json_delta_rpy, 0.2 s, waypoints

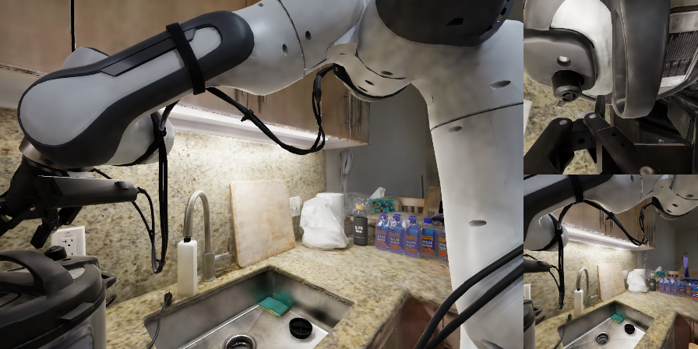R 585 403 293, 44 30 -85, -52 85 4, 59. Camera 52 377 407, 68 -73 0, -73 -68 -1

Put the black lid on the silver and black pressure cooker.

{"arm": {"position": {"x": -49.0, "y": -28.5, "z": 51.8}, "rotation": {"roll": -1.7, "pitch": -0.8, "yaw": 2.1}}}
